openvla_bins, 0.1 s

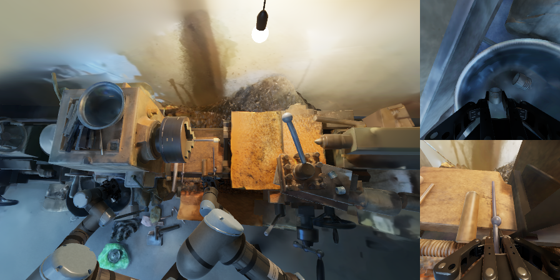R 27 218 1253, 13 -38 92, 98 -9 -18, 14. L -555 296 1218, 5 11 99, 49 86 -12, 30. Camera 1050, -13 -23 -97

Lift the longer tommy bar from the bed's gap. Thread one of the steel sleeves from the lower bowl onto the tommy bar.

128 128 128 128 128 128 0 128 128 128 128 129 128 0
